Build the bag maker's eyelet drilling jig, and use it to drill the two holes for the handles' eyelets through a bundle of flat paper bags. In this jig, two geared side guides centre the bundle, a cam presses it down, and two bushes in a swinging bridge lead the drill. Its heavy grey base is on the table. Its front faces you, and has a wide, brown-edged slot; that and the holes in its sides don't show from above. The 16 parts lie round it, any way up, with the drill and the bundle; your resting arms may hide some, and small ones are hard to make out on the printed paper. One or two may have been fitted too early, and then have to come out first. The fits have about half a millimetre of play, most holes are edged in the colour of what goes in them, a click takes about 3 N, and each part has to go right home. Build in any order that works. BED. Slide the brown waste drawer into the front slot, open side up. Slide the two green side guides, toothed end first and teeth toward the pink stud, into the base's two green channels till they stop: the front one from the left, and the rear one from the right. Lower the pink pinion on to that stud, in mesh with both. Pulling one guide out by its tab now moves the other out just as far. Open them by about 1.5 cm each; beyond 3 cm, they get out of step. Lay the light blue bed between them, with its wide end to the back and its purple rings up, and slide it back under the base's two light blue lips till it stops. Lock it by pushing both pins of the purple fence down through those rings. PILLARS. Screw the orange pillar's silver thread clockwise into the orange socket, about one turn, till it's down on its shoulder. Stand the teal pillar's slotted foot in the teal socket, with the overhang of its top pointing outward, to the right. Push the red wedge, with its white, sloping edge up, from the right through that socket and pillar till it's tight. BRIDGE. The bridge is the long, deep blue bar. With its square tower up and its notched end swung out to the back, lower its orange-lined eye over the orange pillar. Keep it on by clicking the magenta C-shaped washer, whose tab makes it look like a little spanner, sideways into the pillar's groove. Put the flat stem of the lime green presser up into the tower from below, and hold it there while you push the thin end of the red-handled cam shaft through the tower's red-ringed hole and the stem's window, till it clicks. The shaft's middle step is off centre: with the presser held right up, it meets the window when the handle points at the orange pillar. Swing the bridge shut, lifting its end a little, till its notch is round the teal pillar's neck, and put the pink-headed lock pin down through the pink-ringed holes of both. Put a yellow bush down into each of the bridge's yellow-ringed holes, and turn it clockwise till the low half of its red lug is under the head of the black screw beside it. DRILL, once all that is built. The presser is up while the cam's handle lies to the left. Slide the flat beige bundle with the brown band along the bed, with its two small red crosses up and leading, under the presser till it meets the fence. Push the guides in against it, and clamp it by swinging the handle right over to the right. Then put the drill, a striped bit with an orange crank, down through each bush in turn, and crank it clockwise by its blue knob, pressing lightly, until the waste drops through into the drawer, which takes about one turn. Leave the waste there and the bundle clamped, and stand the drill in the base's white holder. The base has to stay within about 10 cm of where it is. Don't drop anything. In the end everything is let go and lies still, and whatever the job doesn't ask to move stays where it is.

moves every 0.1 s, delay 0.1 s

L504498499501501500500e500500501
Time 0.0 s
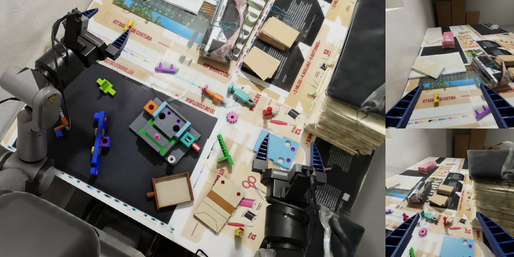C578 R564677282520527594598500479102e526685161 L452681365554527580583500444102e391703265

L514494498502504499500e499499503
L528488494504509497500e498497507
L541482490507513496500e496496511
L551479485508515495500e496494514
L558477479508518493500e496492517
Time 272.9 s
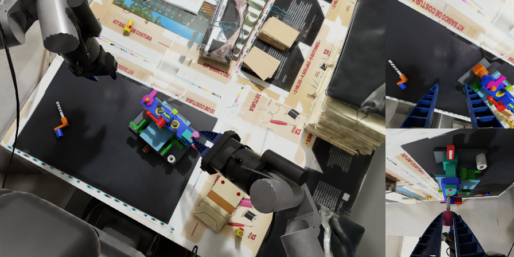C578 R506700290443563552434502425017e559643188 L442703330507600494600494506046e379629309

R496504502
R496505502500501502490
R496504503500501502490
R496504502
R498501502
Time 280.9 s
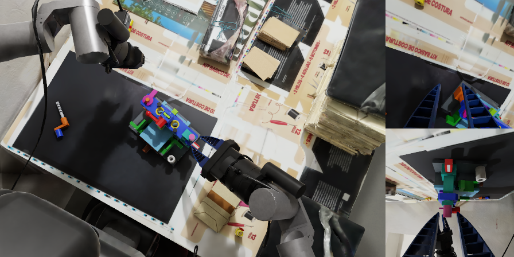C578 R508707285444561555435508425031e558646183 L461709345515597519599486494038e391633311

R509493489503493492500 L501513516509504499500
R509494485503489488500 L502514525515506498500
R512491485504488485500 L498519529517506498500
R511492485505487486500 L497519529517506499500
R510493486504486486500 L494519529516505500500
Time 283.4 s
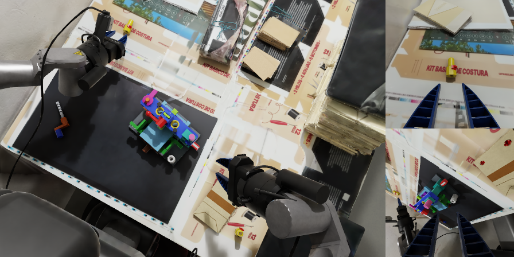C578 R520700267456582538497540409031e558627177 L444731383528561574593500464038e375653307

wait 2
L503506507
L505511513
L504512514499501500500
L502508509
L501506508
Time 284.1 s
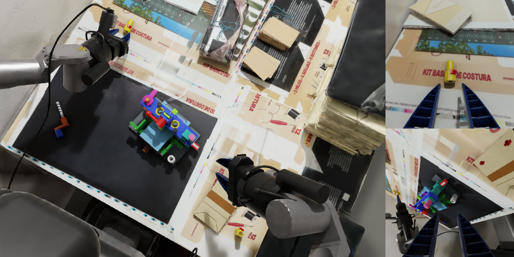C578 R520700267456582538497540409031e558627177 L445735387529562573593499464038e379655307

L503506507
L502506506
L502505506
L502505505
L501504504
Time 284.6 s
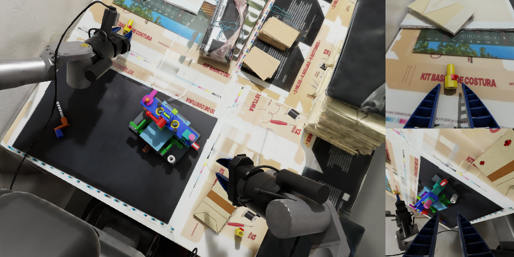C578 R520700267456582538497540409031e558627177 L447738391529562573593499464038e382657307

L501503504
L502504504
L501502502500500501472
L500501500500500501472
L500500501501500500483
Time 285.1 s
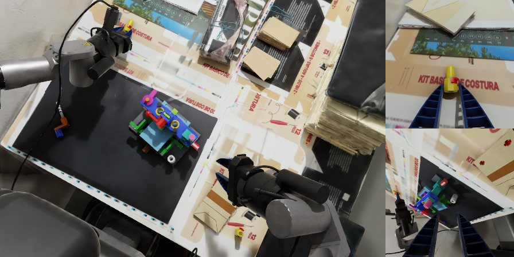C578 R520700267456582538497540409031e558627177 L447739392529562573593499464025e385659307

L500500500500500500488
L500501500500500500488
L499500500500500500488
hold
hold
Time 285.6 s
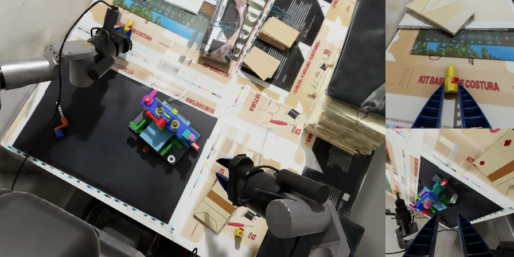C578 R520700267456582538497540409031e558627177 L448739392529562573593500463022e385658307

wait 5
L500492500
L500484500
L501469502
L501460501
L501452502
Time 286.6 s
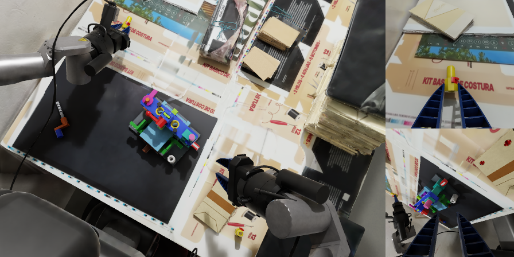C578 R520700267456582538497540409031e558627177 L447732392529562573593499464022e382654308

L501450501
L502468502
L502488501
hold
hold
